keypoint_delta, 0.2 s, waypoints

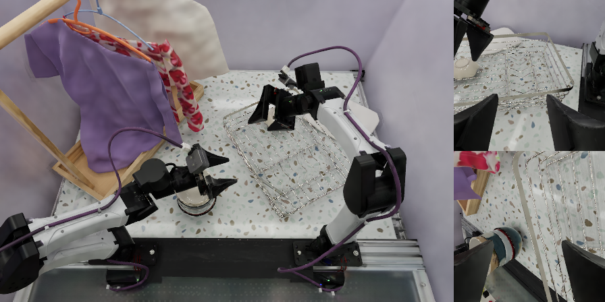R 109 759 520, -66 68 32, 74 66 13, 86. L 8 704 333, 94 -2 34, 34 -1 -94, 60. Camera 952, 0 87 48, 100 0 0

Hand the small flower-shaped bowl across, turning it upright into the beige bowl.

R510509517516540492545514494 L500500500502500496498500504
